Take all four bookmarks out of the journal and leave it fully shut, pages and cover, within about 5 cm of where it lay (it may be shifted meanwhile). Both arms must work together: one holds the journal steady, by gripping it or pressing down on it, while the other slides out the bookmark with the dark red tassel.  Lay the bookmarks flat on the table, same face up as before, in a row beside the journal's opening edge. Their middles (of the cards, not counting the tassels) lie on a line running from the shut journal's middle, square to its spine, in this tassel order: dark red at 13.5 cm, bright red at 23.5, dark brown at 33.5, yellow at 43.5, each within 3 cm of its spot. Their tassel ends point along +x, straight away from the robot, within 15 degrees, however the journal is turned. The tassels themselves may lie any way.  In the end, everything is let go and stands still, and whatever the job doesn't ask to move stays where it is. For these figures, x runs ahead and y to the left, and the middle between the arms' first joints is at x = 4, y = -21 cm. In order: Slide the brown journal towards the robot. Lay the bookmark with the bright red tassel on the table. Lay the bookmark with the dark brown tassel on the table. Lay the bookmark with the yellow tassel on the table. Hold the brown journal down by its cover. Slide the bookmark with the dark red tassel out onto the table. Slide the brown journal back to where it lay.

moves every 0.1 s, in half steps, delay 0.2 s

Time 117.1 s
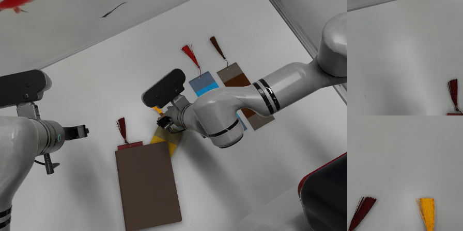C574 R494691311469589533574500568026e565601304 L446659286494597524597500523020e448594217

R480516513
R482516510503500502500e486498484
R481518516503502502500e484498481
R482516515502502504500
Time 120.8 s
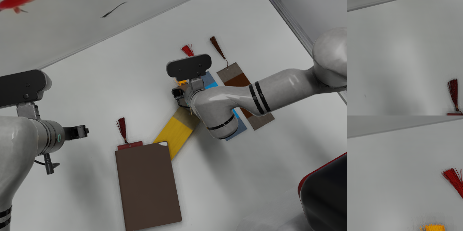C574 R512698334488584553597500522006e567605304 L446659286494597524597500523020e448594217

R554492531499530502495
R546492528500524500495
R544486525498522499495
R553480525494530501495
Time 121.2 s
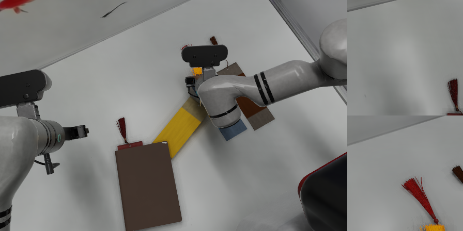C574 R522697340498584555600499505006e569605307 L446659286494597524597500523020e448594217

R541482525497522501495
R518456513485510502495
R504428500469504504495
R499400497468506506495
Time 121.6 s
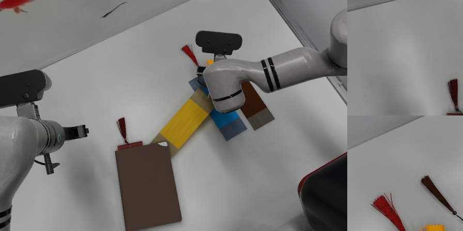C574 R529691341504589545600499492006e574599313 L446659286494597524597500523020e448594217

R492396474466504505495
R483402447471502505495
R482406437475502506495
R487412429475496503495
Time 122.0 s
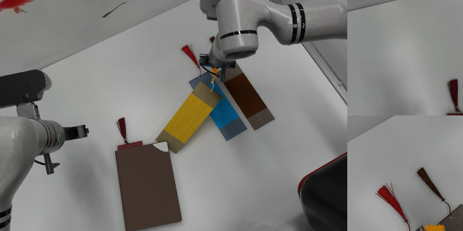C574 R528673336503597525599500490006e577589318 L446659286494597524597500523020e448594217

R495412436475494503495
R527450475482488503495
R556486511492480502495
R574504529493482500495
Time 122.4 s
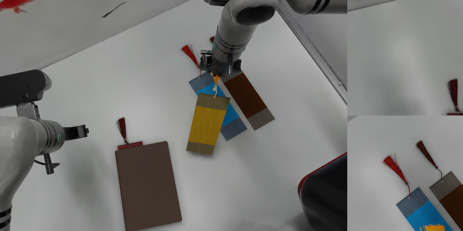C574 R527658323499600508600501497006e581582321 L446659286494597524597500523020e448594217

R568506528493482503495
R567508532494482501495
R568510530494480501495
R543506522497490501495
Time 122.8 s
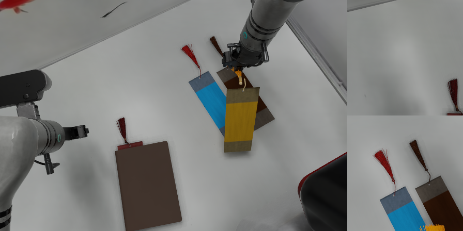C574 R542660328499600503599501513006e595583326 L446659286494597524597500523020e448594217

R546508521497490501495
R555508525496480502495
R570512531494482501495
R544506520497490501495
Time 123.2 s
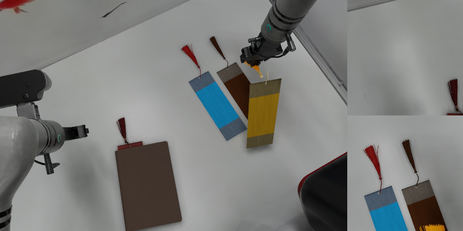C574 R555662333498600499596503528005e607584328 L446659286494597524597500523020e448594217

R544506520497490501495
R554508524494482501495
R563510527496486500495
R544510520497490501495
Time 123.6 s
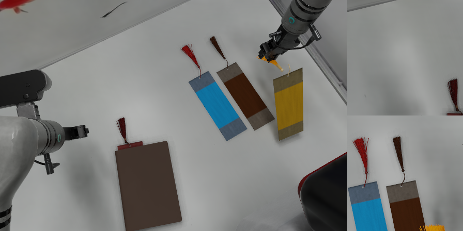C574 R564664337498600496593504538005e615585328 L446659286494597524597500523020e448594217

R531510514497492501495
R525512513497494501495
R522514514499494502495
R511524516
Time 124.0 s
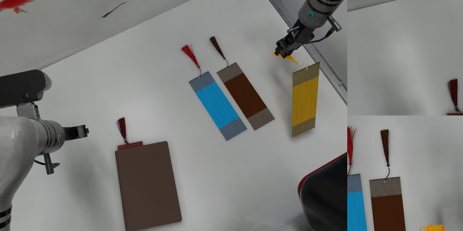C574 R572667340498600493589505545005e622586327 L446659286494597524597500523020e448594217

R501530517
R492530521
R488524523
R486514519503500502495
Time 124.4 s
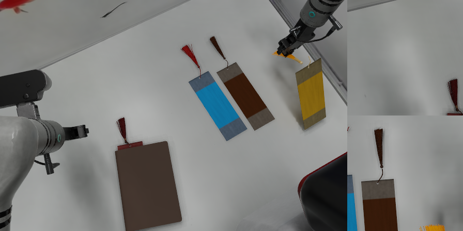C574 R573672344498600493589505546005e622588327 L446659286494597524597500523020e448594217

R485506517
R488502519
R488502519503500502495
R489500514
